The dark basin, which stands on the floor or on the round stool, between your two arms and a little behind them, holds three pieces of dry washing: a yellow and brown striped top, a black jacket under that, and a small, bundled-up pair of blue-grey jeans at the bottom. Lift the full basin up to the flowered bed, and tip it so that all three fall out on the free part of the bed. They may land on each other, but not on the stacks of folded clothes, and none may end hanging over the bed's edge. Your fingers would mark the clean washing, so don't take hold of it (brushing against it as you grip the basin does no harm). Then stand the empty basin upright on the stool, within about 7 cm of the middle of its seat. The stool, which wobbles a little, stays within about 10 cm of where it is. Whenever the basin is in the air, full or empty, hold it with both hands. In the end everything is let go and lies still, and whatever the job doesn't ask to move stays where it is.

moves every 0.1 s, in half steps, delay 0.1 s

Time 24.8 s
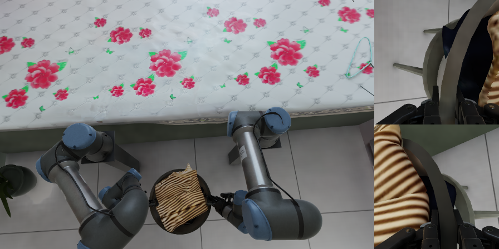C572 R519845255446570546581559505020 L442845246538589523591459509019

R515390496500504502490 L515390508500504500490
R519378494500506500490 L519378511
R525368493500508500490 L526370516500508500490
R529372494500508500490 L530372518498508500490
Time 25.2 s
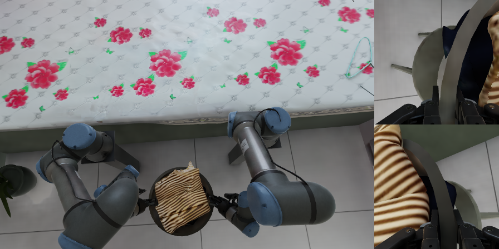C572 R522825255447570548581559503020 L445826248539589522591459507019

R521420497498506500490 L522418515498508500490
R508464499 L511464506
hold
hold
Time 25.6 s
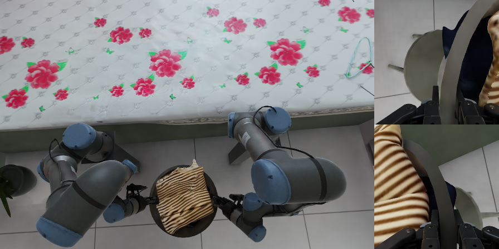C572 R525812254449571549581559500020 L448813250539590520591459504019

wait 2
R512454500502504500490 L513452510500504498490
R527408498502508500490 L525408522500508498490
R537374497500512502490 L536374533500512498490
R537378497498514500490 L537378539500512500490
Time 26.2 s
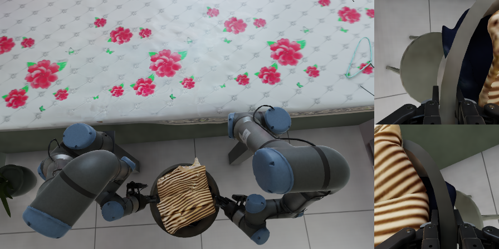C572 R528802254450570551581559498020 L450803252540589519591459500019

R534380503498516500490 L536378545500514500490
R531382506498516500490 L534380549500514500490
R524382513500514502490 L529382556500516498490
R518384517500514500490 L524384562500516498490
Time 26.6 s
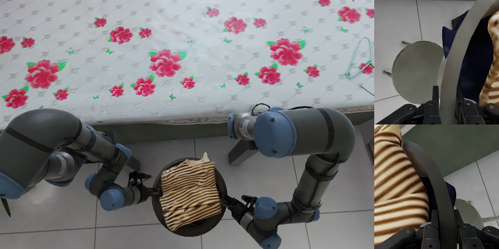C572 R534780255455570556580559490020 L456781261542590516591459492019

R511390526500514500490 L517392569500516500490
R506396531498516500490 L514396573500514500490
R499402540500514500490 L507402580498514500490
R494404544500514500490 L503404581498512498490
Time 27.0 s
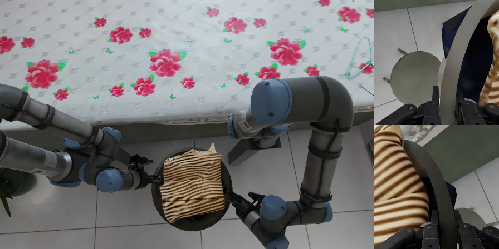C572 R536761260461570560579559483020 L459761273543590511590459483019

R487408555500512500490 L498408589500512498490
R486412559498512502490 L496410590500510498490
R483416564498510500490 L495414594500510498490
R483420566500510500490 L494416592500508498490
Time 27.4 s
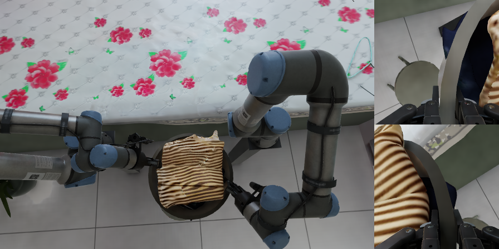C572 R534744271465570562577559477020 L458745289543590508588459477019

R481424568500508500490 L492422592500508498490
R480428570500506500490 L492424590500506498490
R482432572498504500490 L492428590500506498490
R482434574500504500490 L490430587
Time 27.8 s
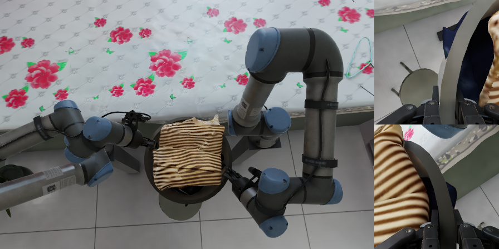C572 R531731283469570564576559472020 L457732306544590505587459473019

R479432580 L490428591500504498490
R479430584500504502490 L487428595
R477426594 L486424601500504498490
R478424600498502502490 L486424605
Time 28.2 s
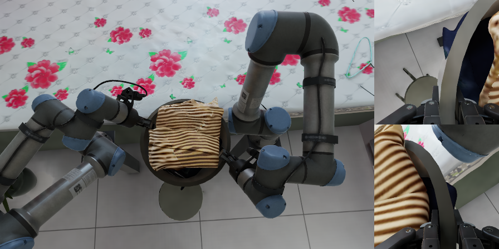C572 R528719298470570565575559471019 L454720323544590504586459471019

R478422606496500499490 L485422607498502500490
R478422606 L483424607496500499490
R478422606494498501490 L484426603494498499490
R479424606494496501490 L484428601494498499490
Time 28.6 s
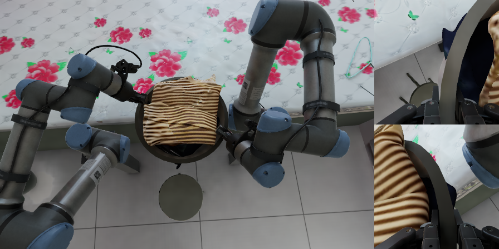C572 R524705317471572563575558469019 L451706342544590502586459471019

R486444577494498501490 L490448571494498499490
R489464549496498501490 L496466546
R494480527 L499484522496500497490
R492480529 L499482524
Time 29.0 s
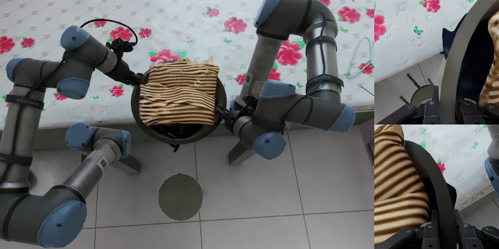C572 R522696330470574561575557467019 L448698354544590500587458473019

R492480527498498502490 L499482524496498499490
R492480527 L499482524
R492478527496496501490 L499482524496498499490
R492478529 L499482524
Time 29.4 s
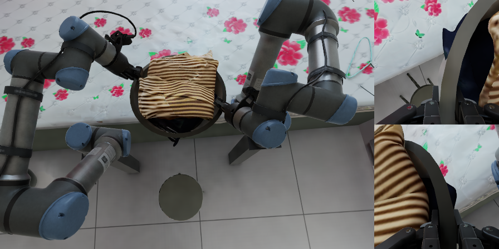C572 R522693335470575559576557467019 L448695359543590499587458475019

R493484519 L500486516
R493486519498500502490 L502488516496500497490
R495486524495498503490 L502488518494500499490
R494482531494498503490 L500486526494498499490
